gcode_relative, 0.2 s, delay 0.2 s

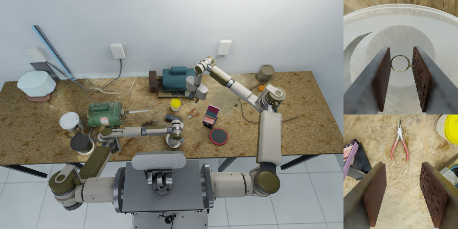R 578 -196 201, 1 0 -100, 74 67 0, 34. L 349 -60 32, 0 1 -100, -87 48 0, 21. Camera -100 -39 1272, 47 0 -88, -3 -100 -2

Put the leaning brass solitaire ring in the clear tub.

T1 G91 G1 X0.0 Y0.0 Z0.0 A0.0 B0.0 C0.0 S34.6
T2 G91 G1 X1.0 Y-0.9 Z6.6 A0.0 B0.0 C0.0 S34.3
